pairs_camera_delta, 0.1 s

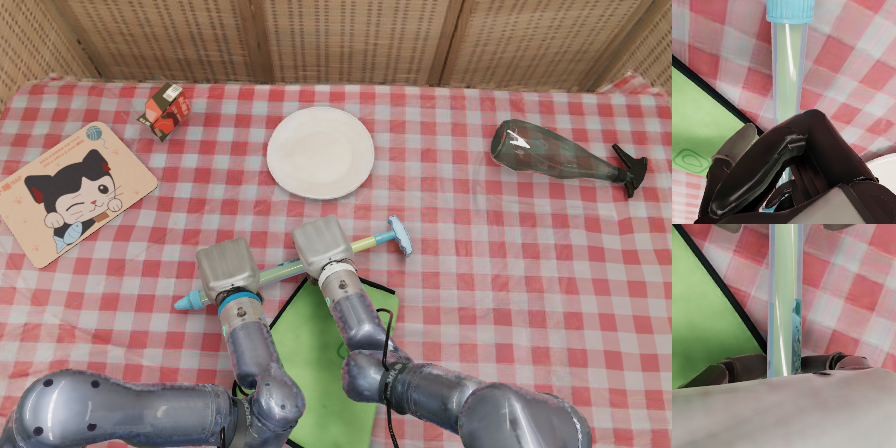R -48 69 859, -32 43 84, -35 -88 32, 22, tips -5 95 111, -20 116 141, -26 79 95, -37 81 73, -56 79 71. L -141 89 813, 30 23 93, -35 -88 33, 52, tips 16 85 125, 31 130 140, 29 79 81, 42 79 67, 57 78 57. Camera 861, 3 -36 -93

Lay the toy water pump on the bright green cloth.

R: position x=+1 y=+3 z=-2 rotation rx=+0.1 ry=-0.9 rz=-2.1 grip=-22 thumb thumb_x=+0 thumb_y=+0 thumb_z=+0 | L: position x=-9 y=-5 z=-19 rotation rx=-0.1 ry=+0.5 rz=+1.0 grip=+6 thumb thumb_x=+0 thumb_y=+0 thumb_z=+0 index index_x=+0 index_y=-1 index_z=+0
